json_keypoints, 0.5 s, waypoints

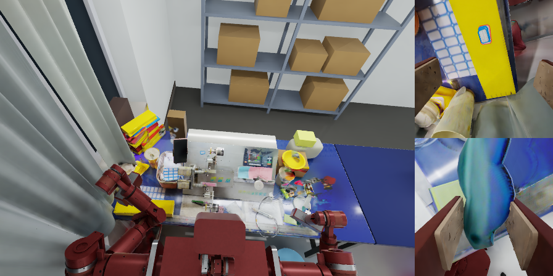R 299 -491 74, 26 -16 -95, -52 -85 0, 30. L 342 398 192, 3 2 -100, -95 30 -3, 74. Camera -66 37 1179, 64 0 -77, 4 -100 3
{"right": {"points": [268.0, -471.7, 188.2, 312.5, -469.1, 73.9, 286.3, -512.2, 73.9]}, "left": {"points": [337.7, 395.6, 311.6, 296.7, 411.9, 190.5, 386.4, 383.7, 192.9]}}

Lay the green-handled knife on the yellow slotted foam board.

{"right": {"points": [232.2, -467.1, 212.5, 266.1, -449.1, 98.3, 270.4, -468.7, 98.3]}, "left": {"points": [339.5, 361.8, 283.3, 336.3, 404.6, 161.8, 381.6, 322.5, 168.0]}}
